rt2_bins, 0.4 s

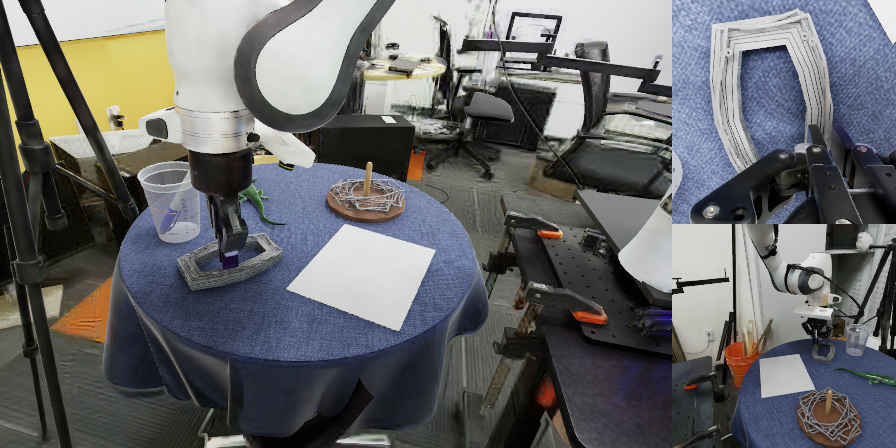R 636 139 42, 1 0 -100, -63 78 -1, 14. Camera 413 556 378, 15 -84 -52, -98 -21 6

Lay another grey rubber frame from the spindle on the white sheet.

0 84 67 169 131 121 130 216
